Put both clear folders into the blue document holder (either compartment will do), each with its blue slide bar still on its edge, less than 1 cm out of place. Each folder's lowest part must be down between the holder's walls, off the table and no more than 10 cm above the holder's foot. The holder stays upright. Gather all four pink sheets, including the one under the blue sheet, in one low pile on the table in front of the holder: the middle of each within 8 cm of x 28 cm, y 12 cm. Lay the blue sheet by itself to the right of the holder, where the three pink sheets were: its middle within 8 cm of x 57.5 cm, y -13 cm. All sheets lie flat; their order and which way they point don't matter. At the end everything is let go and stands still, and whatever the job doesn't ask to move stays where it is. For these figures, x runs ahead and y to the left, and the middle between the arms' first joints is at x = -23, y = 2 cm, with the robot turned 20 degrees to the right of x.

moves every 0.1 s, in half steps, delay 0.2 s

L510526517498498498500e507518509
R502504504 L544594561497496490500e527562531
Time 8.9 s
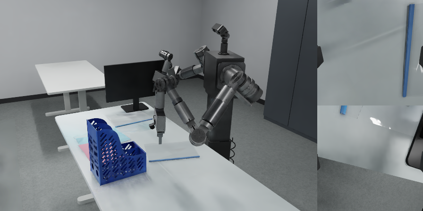C520 R496682815469595496431480569080e534669868 L499680608499600501490499599080e547661577

R502504504 L591654610498494482500e554608558
L628674638500494478500e579626575
L640650641506496481500e587614573
L604592599507498487500e565574549
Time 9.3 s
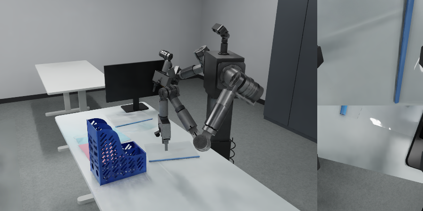C520 R496682815469595496431480569080e534669867 L511701622506600499484502599080e553673584

L554540544505500492500e532532523
L517512510
L504504502
hold
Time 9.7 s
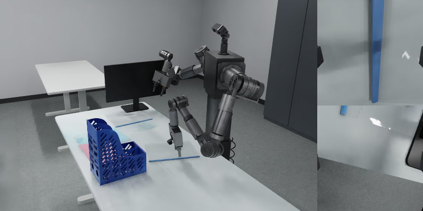C520 R496682815469595496431480569080e534669867 L527717639513599503483500599080e564687593

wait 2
L506520505e510506499
L517552512e530518497
L523560512498502498500e535520496
L517534506e518510498
L506508501
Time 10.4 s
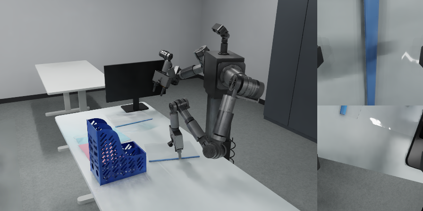C520 R496682815469595496431480569080e534669867 L528723641513599503482499598080e567689593

hold
hold
hold
L502502500500500500460
L500504500500500500460
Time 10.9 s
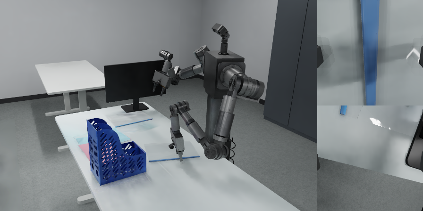C520 R496682815469595496431480569080e534669867 L530726641514599502483500599080e569690592

L500506500500500500473
L500506500500500500489e498492484
L502506500500500500495e496490481
L500504496
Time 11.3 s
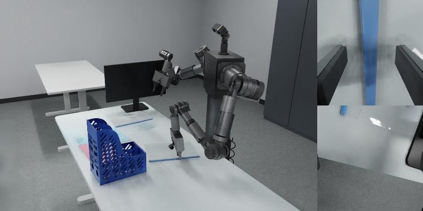C520 R496682815469595496431480569080e534669867 L530726641513599503483499599038e569690592

L505508494e499494486
L500500500
L500500500
L502500502
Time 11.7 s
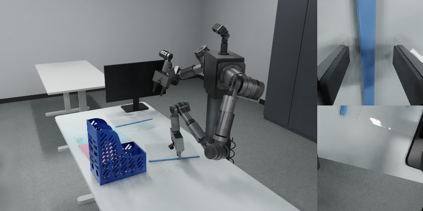C520 R496682815469595496431480569080e534669867 L529727642513599503483499599036e568689590

L502498500
L502496500
L500496500
hold
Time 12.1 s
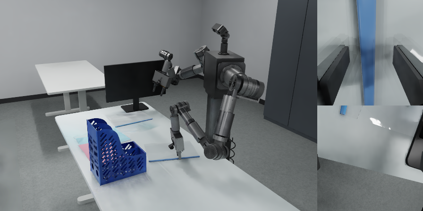C520 R496682815469595496431480569080e534669867 L529726641513599503483500599036e568688590

L500500500502500500465
L500500500502500500465
L500500500500500500485
L500500500500500500490
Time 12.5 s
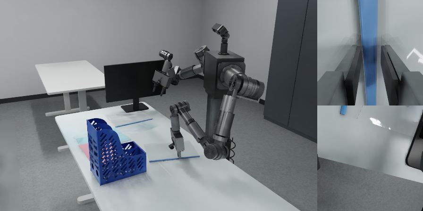C520 R496682815469595496431480569080e534669867 L530726641513599503483500599014e568688590

L500500502500500500490
L500500500500500500490
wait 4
L500486500
L500472500
L491462505506494499490
L485456509513486495490e477480488
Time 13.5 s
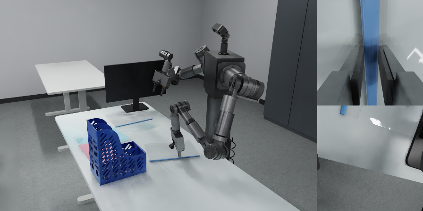C520 R496682815469595496431480569080e534669867 L530725641514599502483500599012e567688590

L477444510519480494490e474474481
L473432507521476492490
L475432507523474492490
L477434512525474493490e488480481
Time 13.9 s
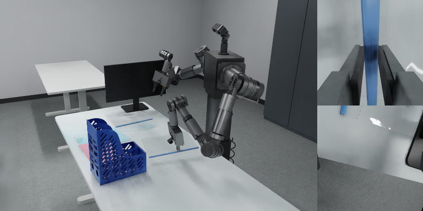C520 R496682815469595496431480569080e534669867 L528714643518597515472490596012e563684588

L483442510525472491490e495480473
L488448503523474490490
L493454505525474491490
L497458508525474491490
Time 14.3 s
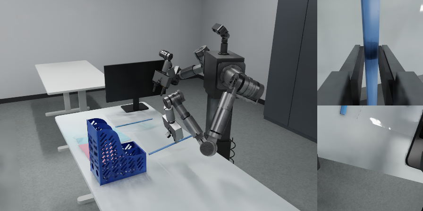C520 R496682815469595496431480569080e534669867 L524701646520591536453477585012e561681586

L501462508525474489490
L503464508525474489490e529510487
L503464506525476489490e533512487
L504466504523476488490
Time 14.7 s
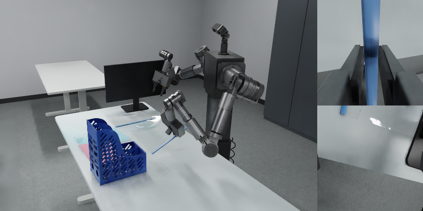C520 R496682815469595496431480569080e534669867 L524692648518581556436466569012e565683585

L501464506525476489490
L499462506525476489490
L493460505524476486490
L491458505525476489490
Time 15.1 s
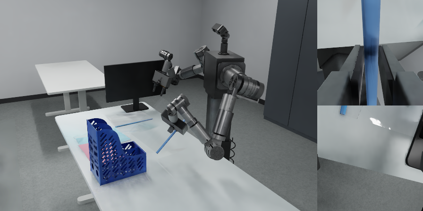C520 R496682815469595496431480569080e534669867 L524684650512567573422461549011e571686584

L485456505525476489490
L483458504524476486490
L478458502525476489490
L476460500525476489490
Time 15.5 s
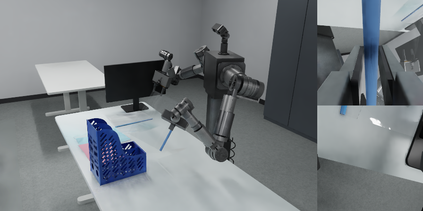C520 R496682815469595496431480569080e534669867 L522674651504551586411462526011e576689585

L472462497525476489490
L470464495525478491490
L469466493527476489490
L465468490527476489490
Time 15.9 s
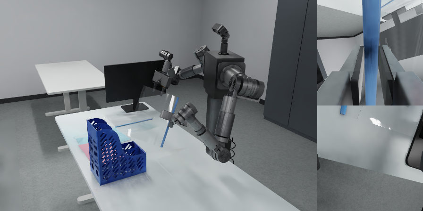C520 R496682815469595496431480569080e534669867 L516665651491534594406467503011e580692589

L465470488525476489490
L461468488525476489490
L461468488525478491490e505516547
L459468488527478491490e503516553
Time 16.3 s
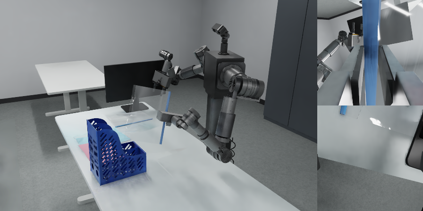C520 R496682815469595496431480569080e534669867 L510659649478519596405476483011e584695594

L455464487529476489490
L455464487527478489490
L465472490521482492490
L471476491519486492490
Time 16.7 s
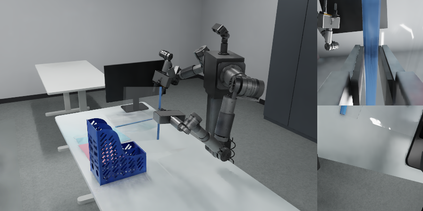C520 R496682815469595496431480569080e534669867 L499650646460500592409491460011e585698605

L486488497511494495490
L496496500
hold
hold
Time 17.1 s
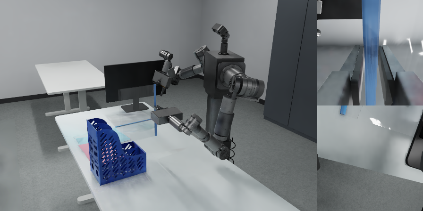C520 R496682815469595496431480569080e534669867 L494646644453493588412500453011e584699610

L490502495e494498497
L463504484e477490490
L433506469500498500490e456482479
L412506457500496502490e443472472
L398504451500494502490e435464467
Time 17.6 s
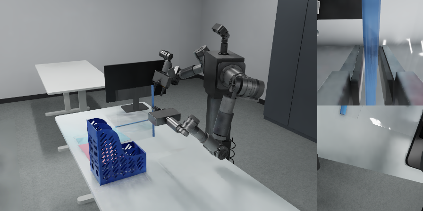C520 R496682815469595496431480569080e534669867 L489647642452492588412500452011e581698608

L399502449e433460465
L410500455500496500490e439458468
L427500462500496498490e452466475
L456498475e469476485
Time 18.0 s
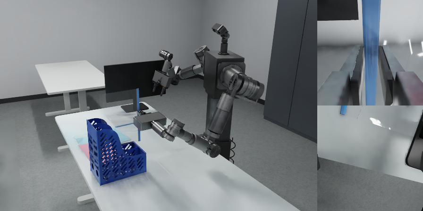C520 R496682815469595496431480569080e534669867 L469649632449492586414499449011e569691602

L483496490e487490493
L496498498
hold
hold
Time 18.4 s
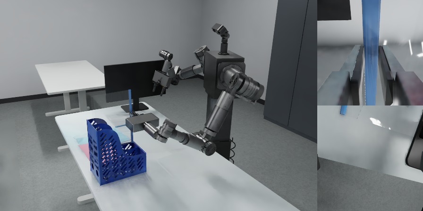C520 R496682815469595496431480569080e534669867 L461649627448492585415500448011e563687599

hold
L498518500e506504503
L492566497e513510507
L492618495e523518512
L500648500e529522515
L508640505e529520515
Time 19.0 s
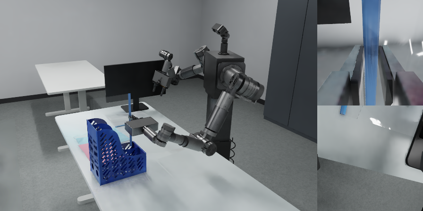C520 R496682815469595496431480569080e534669867 L460654627448492585415498448011e564687599

L508592505e519514510
L506538503e510506505
L502508500
hold
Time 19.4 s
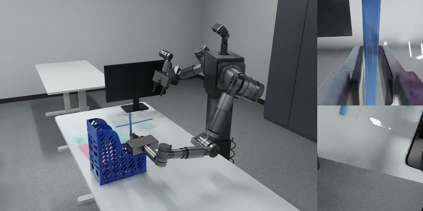C520 R496682815469595496431480569080e534669867 L461682627448493585415500448011e569691602

hold
hold
L500500500500498500516
L500500500500498500516
L500500500500500500507
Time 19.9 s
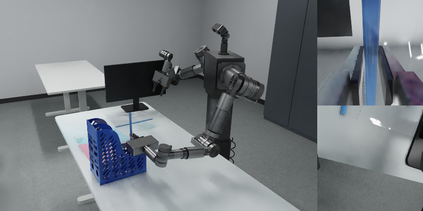C520 R496682815469595496431480569080e534669867 L461682627448493585415500448016e569691602

hold
hold
hold
L513484493
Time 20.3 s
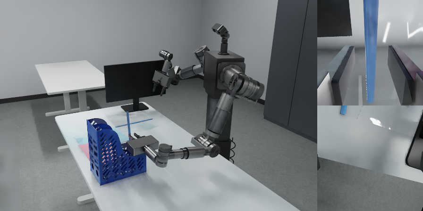C520 R496682815469595496431480569080e534669867 L461682627448493585415500447027e569691602

L526470485
L542450484492506501508
L554430487486514501508
L555422492480518500500
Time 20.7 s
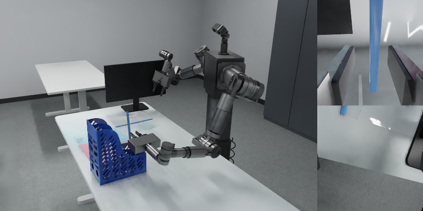C520 R496682815469595496431480569080e534669867 L465677626448493585414500448030e571692601

L551422495478520500500
L553418497476522502500
L550418499476522502500
L550416499476524502500
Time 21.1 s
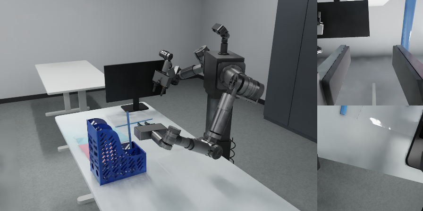C520 R496682815469595496431480569080e534669867 L477661625461506592408495461034e569687591

L549418497476522502500
L525452495486512503500
L502484496
hold
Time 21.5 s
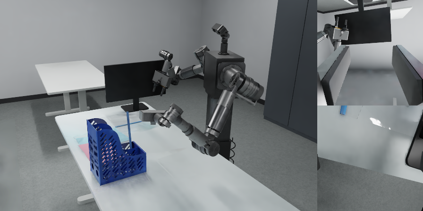C520 R496682815469595496431480569080e534669867 L487645625477520595403490478034e563677579

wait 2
L501502510494504503500e490494501
L506510537479518512500e465478508
L512514564460536522500e432456519
L514512574444550532500e409434527
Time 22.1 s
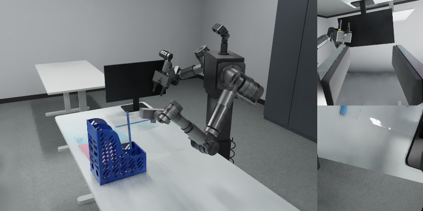C520 R496682815469595496431480569080e534669867 L488646627480525595402486483034e560674579

L515504566436558540500e398414534
L511496545434558539500e402404538
L506484523438552536500e416404538
L501478508449542529500e436416532
